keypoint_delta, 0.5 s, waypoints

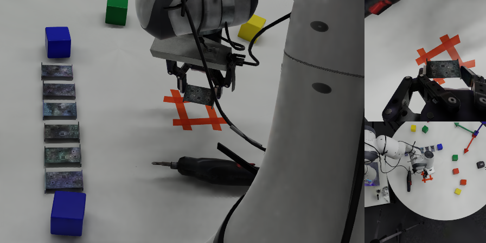R 168 647 724, 21 98 -4, -91 21 35, 64. Camera 701, 14 71 69, 98 -20 0

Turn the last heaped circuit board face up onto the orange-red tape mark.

R518517568439479408504448341
